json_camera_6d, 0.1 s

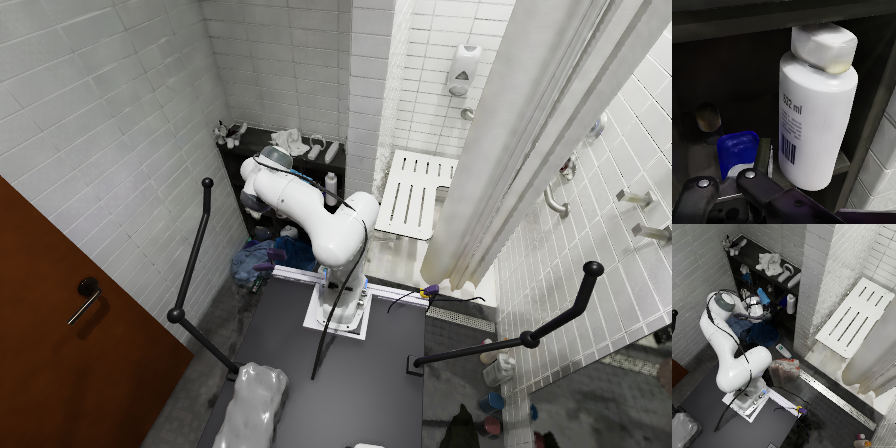R -99 -197 1598, 56 -27 78, 79 45 -41, 88. Camera 1424, 0 -66 -75
{"arm": {"position": [-0.099, -0.197, 1.598], "rotation": [0.239, -0.849, -0.471, 0.791, 0.452, -0.413], "gripper": 0.088}}

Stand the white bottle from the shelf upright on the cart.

{"arm": {"position": [-0.099, -0.200, 1.602], "rotation": [0.242, -0.844, -0.479, 0.791, 0.457, -0.406], "gripper": 0.088}}
